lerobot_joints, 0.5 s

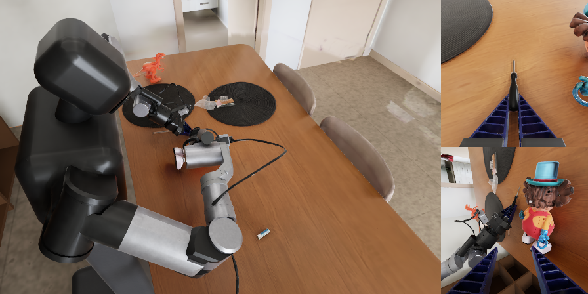R joints -63 -39 60 -112 -67 42 -7, 321 152 186, 15 80 -59, -3 -59 -81, 56. L joints -40 88 -96 -99 98 -29 104, 371 381 17, 74 -28 -61, -34 -94 1, 15. Camera 147 -581 931, 24 65 -72, 93 -36 -1
{"right_j1.pos": -63.0, "right_j2.pos": -38.6, "right_j3.pos": 59.7, "right_j4.pos": -111.6, "right_j5.pos": -67.4, "right_j6.pos": 42.0, "right_j7.pos": -6.7, "right_grip.pos": 54, "left_j1.pos": -40.3, "left_j2.pos": 87.9, "left_j3.pos": -96.4, "left_j4.pos": -98.5, "left_j5.pos": 97.8, "left_j6.pos": -28.7, "left_j7.pos": 103.8, "left_grip.pos": 14}

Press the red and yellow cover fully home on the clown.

{"right_j1.pos": -63.0, "right_j2.pos": -38.6, "right_j3.pos": 59.7, "right_j4.pos": -111.6, "right_j5.pos": -67.4, "right_j6.pos": 42.0, "right_j7.pos": -6.7, "right_grip.pos": 54, "left_j1.pos": -40.4, "left_j2.pos": 87.9, "left_j3.pos": -96.6, "left_j4.pos": -98.3, "left_j5.pos": 98.0, "left_j6.pos": -28.7, "left_j7.pos": 104.0, "left_grip.pos": 0}
